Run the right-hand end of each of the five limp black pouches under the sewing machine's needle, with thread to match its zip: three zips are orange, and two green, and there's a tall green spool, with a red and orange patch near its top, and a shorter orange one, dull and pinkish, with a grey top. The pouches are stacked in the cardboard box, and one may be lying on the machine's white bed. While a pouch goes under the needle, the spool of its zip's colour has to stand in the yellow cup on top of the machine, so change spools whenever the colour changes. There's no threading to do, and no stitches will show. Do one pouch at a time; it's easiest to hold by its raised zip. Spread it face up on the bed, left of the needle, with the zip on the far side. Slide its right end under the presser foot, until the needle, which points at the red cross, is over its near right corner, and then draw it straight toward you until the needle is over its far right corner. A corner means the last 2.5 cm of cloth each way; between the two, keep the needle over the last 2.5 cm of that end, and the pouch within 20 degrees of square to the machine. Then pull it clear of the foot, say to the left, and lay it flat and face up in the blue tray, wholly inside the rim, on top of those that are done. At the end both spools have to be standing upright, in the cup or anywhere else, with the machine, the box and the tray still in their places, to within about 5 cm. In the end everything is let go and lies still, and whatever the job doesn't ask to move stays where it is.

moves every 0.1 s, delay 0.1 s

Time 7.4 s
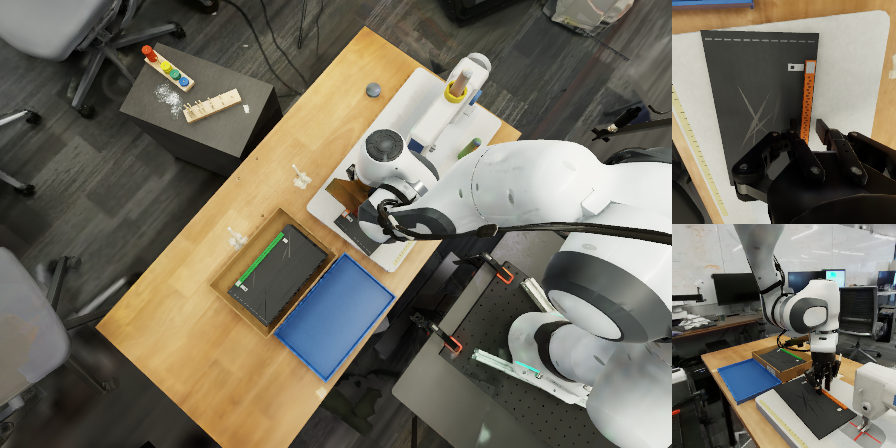C580 R518739321498600501428497569034e576589266

R501498500500500499494
R501499499
R501499499
R501499499
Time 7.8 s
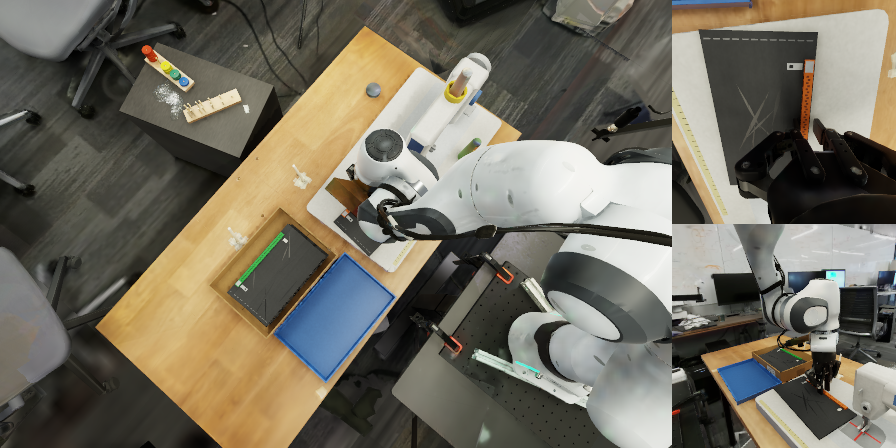C580 R518739321498600502428497569028e576589265

R501499499
R501499499
R501499499
R501499499
R501499499500500500486
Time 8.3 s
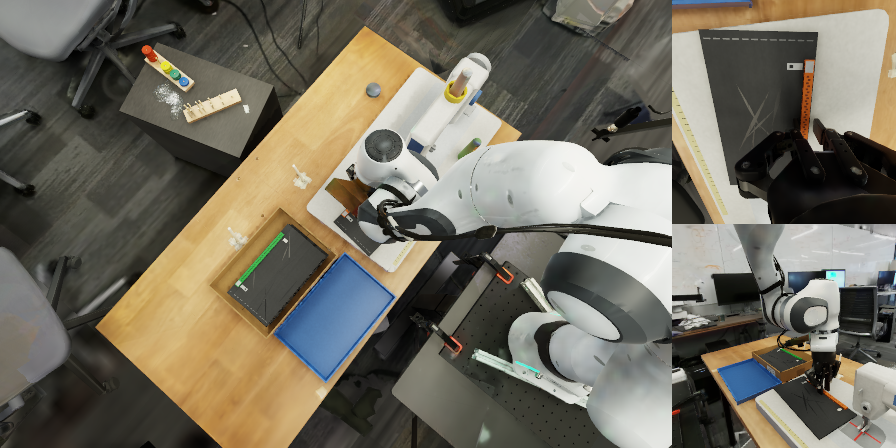C580 R518739321498600502428497569028e576589265

R501499499500500500486
R501499499500500500489
R502499499
R502499499
